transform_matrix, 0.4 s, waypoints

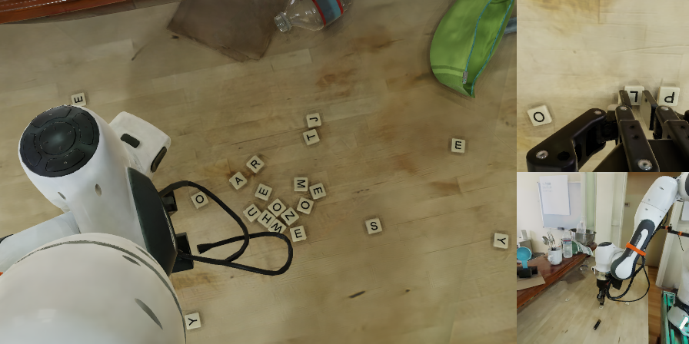R 421 104 14, 0 -1 -100, -10 99 -1, 17. Camera 219 -35 893, 28 -4 -96, -13 -99 0
matrix: -0.995 -0.105 -0.002 0.421 -0.105 0.994 -0.007 0.104 0.003 -0.007 -1.000 0.014; gripper: 0.017

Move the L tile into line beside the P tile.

matrix: -0.995 -0.103 -0.003 0.422 -0.103 0.995 -0.006 0.104 0.003 -0.006 -1.000 0.015; gripper: 0.027
